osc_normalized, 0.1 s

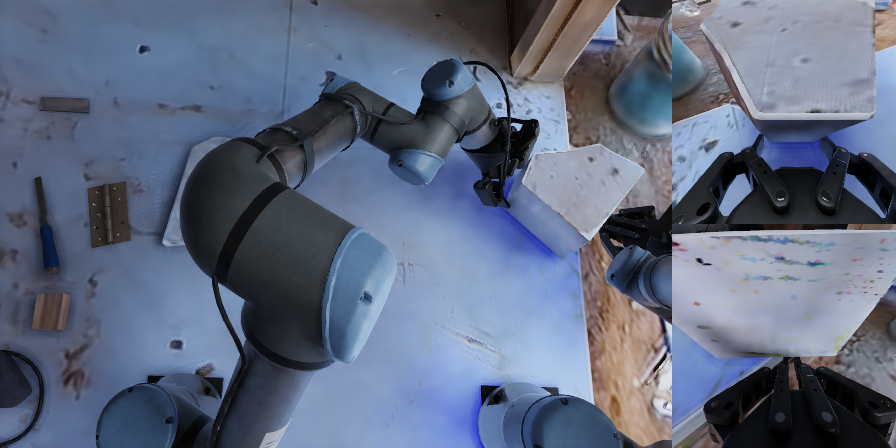R 380 -471 6, 52 59 -62, 75 -66 0, 12. L 438 -309 31, -27 -58 -77, -91 42 1, 86. Camera 74 16 973, 29 2 -96, 3 -100 -1

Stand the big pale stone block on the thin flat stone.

[0.009, 0.000, -0.002, 0.000, 0.000, 0.000, 0.72, 0.008, -0.001, 0.003, 0.000, 0.000, 0.000, -0.75]
